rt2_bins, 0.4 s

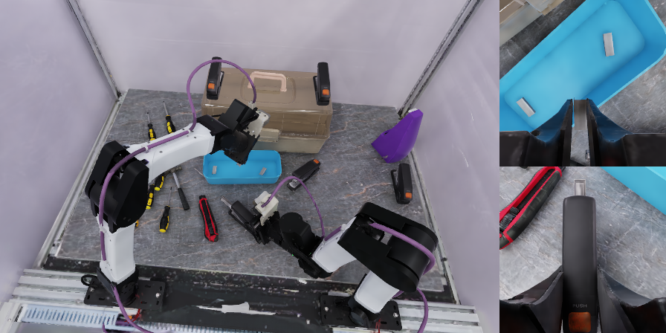R 219 -8 49, 58 75 -32, 79 -61 0, 29. L 396 28 116, 48 -31 -82, -56 -83 -1, 11. Camera -127 -19 854, 55 3 -83, 7 -100 1

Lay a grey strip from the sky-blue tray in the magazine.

0 128 128 128 128 128 128 255 115 137 127 131 133 184 255
